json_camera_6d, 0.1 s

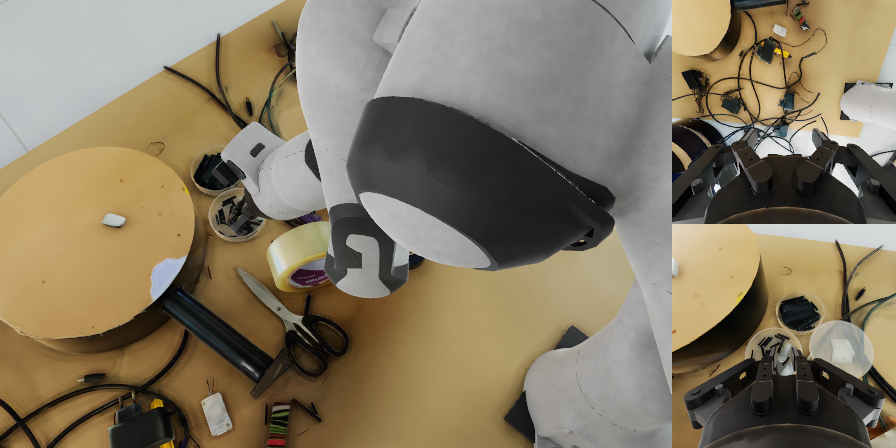R -141 -30 837, -45 11 89, 58 -72 39, 24. L -344 310 333, 1 47 88, 74 59 -32, 85. Camera 750, -1 -47 -88
{"right": {"position": [-0.141, -0.030, 0.837], "rotation": [-0.680, -0.687, -0.255, 0.580, -0.717, 0.386], "gripper": 0.024}, "left": {"position": [-0.344, 0.310, 0.333], "rotation": [0.668, -0.658, 0.349, 0.744, 0.587, -0.319], "gripper": 0.085}}

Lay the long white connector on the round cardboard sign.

{"right": {"position": [-0.142, -0.028, 0.841], "rotation": [-0.680, -0.688, -0.255, 0.581, -0.717, 0.385], "gripper": 0.024}, "left": {"position": [-0.344, 0.310, 0.333], "rotation": [0.668, -0.658, 0.349, 0.744, 0.587, -0.319], "gripper": 0.085}}
